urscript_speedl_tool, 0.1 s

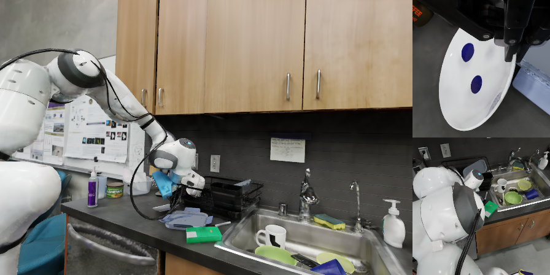R -148 315 936, -22 86 46, 53 50 -69, 4. Camera 504, 0 0 100, 100 -4 0

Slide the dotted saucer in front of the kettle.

speedl(in_tool([-0.079, -0.073, 0.067, 0.26, -0.13, -0.02]), a=5)
rq_move(254)
